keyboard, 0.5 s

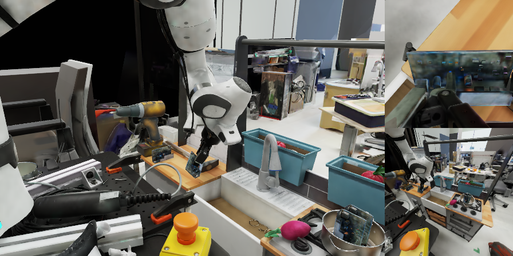R 19 423 923, -38 85 37, 22 -30 93, 56. Camera 512, 0 31 95, 100 0 0

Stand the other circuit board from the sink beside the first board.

> a63 f2 w88 i4 e19 j26 x40
